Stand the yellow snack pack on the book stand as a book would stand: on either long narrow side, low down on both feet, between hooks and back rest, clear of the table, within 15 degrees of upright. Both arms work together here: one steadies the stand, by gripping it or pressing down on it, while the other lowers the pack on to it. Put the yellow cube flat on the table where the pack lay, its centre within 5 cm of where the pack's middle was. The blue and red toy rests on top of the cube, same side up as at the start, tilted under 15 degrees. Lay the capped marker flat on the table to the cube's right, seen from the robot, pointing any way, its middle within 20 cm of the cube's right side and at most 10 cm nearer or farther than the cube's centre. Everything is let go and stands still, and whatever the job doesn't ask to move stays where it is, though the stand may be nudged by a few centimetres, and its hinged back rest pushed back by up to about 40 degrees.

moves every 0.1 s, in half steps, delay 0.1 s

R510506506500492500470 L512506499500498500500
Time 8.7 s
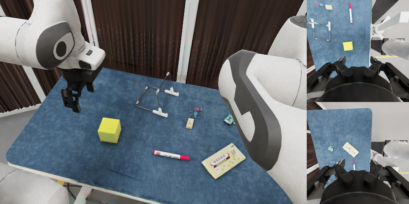C549 R567640342501600501473501404085e535557227 L447644373501600496473496404085e414557262

R517510512500484500470 L526510498498494500500
R545526530500460500471 L565526496496486501500
R569544547498442500486 L601542493494480500500
R599564566496420499500 L640560492490474500500
R615578581491406498500 L663576490487470499500
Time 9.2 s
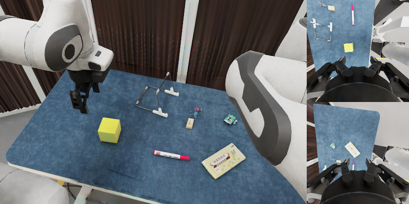C549 R575643346500600505498505400056e539555233 L457646372501600497481497402085e416556266

R624586593489396497500 L673584490484466500500
R628588600489392497500 L676584493484464500500
R631588603490390494500 L677580497482464500500
R631586603490390494500 L679578499481464499500
R626582599492394494500 L681578498481464499500
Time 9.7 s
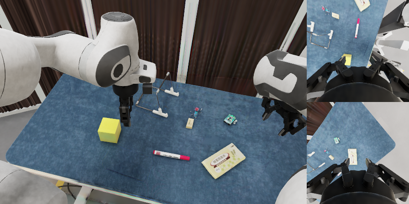C549 R595655359499600504556504417056e549550255 L484658369501600493500493400085e424551280

R619578598493398496500 L681578498481464497500
R600568588493412498500 L682580496481464497500
R588560579496424499500 L684580493483466496500
R563546561496444501500 L684580493482466494500
R544534545498460500500 L684582493483468496500
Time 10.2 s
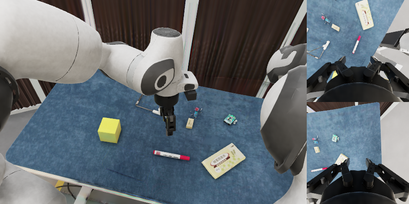C549 R615667373501600501593500463056e556552282 L515670368504599487521487403085e437551303

R527520526499478502500 L680582496485470498500
R514510515500488502500 L679584499487470499500
R506504509501494504500 L678588501487470499500
R503504505 L678590501487470499500
R501504504 L667602502490470500500
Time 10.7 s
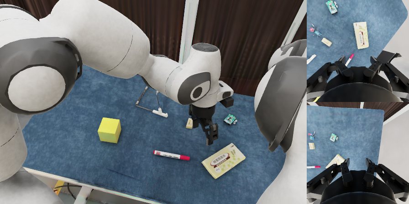C549 R619670377502600500597498476056e557555289 L549683364511597480540477411085e454561325

R500506502 L658612506490470500500
R500506502 L622620509494478501500
R500506502 L592622512497488503500
R500506502 L555602513499494502500
L531578515
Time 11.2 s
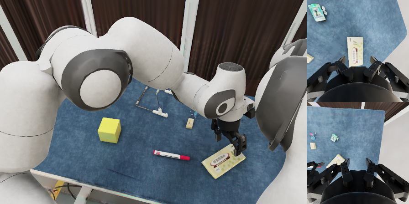C549 R620670378500600501597500476056e558555290 L569699363515596477551473418085e468575336

L516548515
L510526514
L509512510
L508510508
L506512507
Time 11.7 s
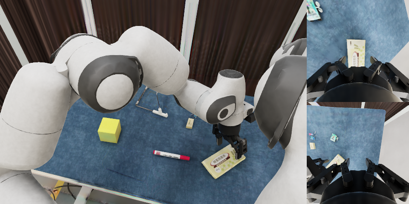C549 R620671378500600500597500476056e558556291 L572705364515596476551472419085e472580339

L503514505
L503514503
L505512503
L504510501
L502506501
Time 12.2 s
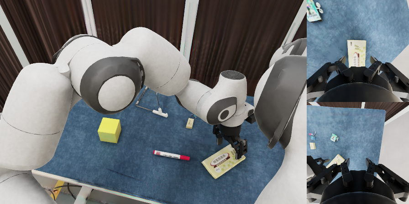C549 R620671378500600500597500477056e558556291 L572706364514596478552474419085e473581339

L502502501
hold
L500496502
hold
hold
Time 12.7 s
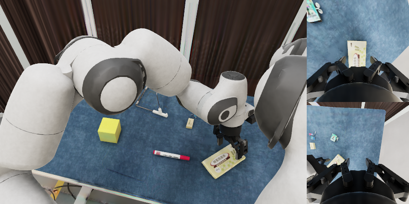C549 R620671378500600500597500477056e558556291 L573707365514596478552474419085e473582340

hold
hold
L498498499
L498498499
L498498499
hold
hold
L498498499
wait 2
L496512499
L496526499
L495544497
L497560497
L504556491
L511546485
L513532484510500506500
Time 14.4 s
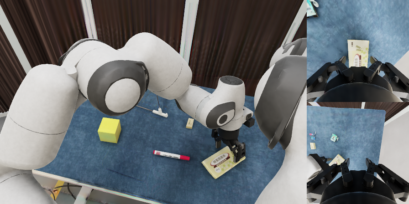C549 R620671378500600500597500477056e558556290 L572713364513596477552473419085e475584340

L512522491519500510500
L513520495531500517500
L514518497538500519500
L514512499533500517500
L512506499526500512500
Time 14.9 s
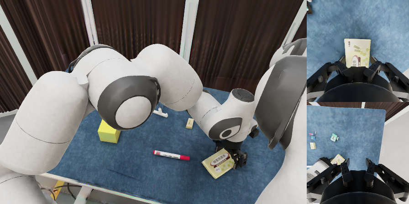C549 R620671378500600500597500477056e558556290 L573718361503600494554493416085e481586334

L507502504514500507500
L501500512507500504500
L498500515
L495500514
L496502509500500502460
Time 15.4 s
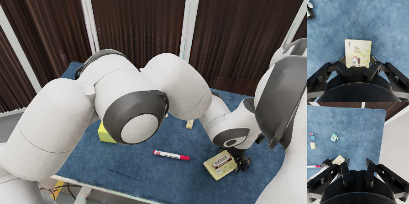C549 R620671378500600500597500477056e558556290 L574718361500600500554500416085e484586329

L499502504500500502460
L502502501500500502460
L502502500500500500460
L502502500500500500460
L504502499500500500460
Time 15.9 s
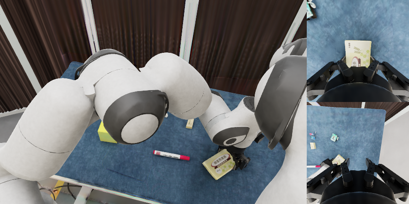C549 R619671378500600500597500477056e558556290 L573718362499600500554500416074e484586329

L504502499
L504502499
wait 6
L498488500
L500476500
L493438504494490500490
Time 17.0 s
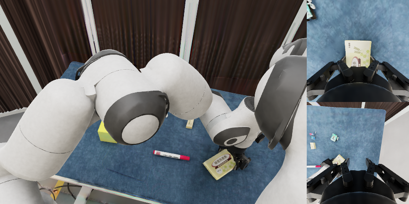C549 R619671378500600500597500477056e558556290 L574718362499600500554501416074e484585329

L487400507487480497490
L460372522473458490490
L432356533461440483490
R489494499500500502500 L399356550455428478490
R479490499501500506500 L372364557453424479490
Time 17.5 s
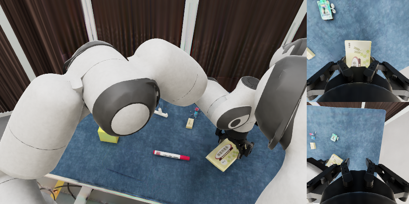C549 R619671378500600500597500477056e558555290 L571701369506599487574487434074e476579331

R450474496504500516500 L359374554455428478490
R420458493506502525500 L359380546459434477490
R388440489509500537500 L373388536463432468490
R366426484511498543500 L387394526468426461490
R355418481512496547500 L392400523470422456490
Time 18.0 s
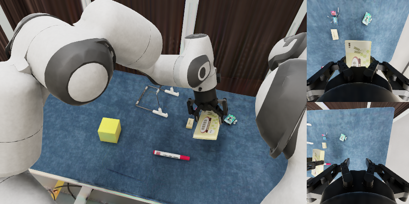C549 R606665378485599504595515475056e556553284 L550681385532590470591462482074e457565332

R351416480514496548500 L391406525474420455490
R351418480514496548500 L399416523480428462490
R351420482514496548500 L404426522484438469490
R349424482514496548500 L426442510490454478490
R350424484514494548500 L445456501496466483490
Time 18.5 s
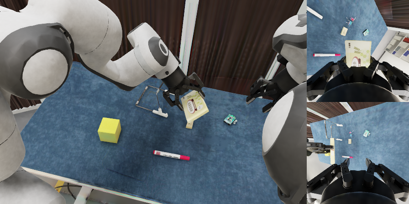C549 R579650376456589511586546476056e553550271 L535667394563574477577443529074e444557325

R348430484515494550500 L463472491499480488490
R346436487515496552500 L473482484502488491490
R356474493512496538500 L478490485503494495490
R368510500508496525500 L480490486505496495490
R392538504505496511500 L480490486505496495490
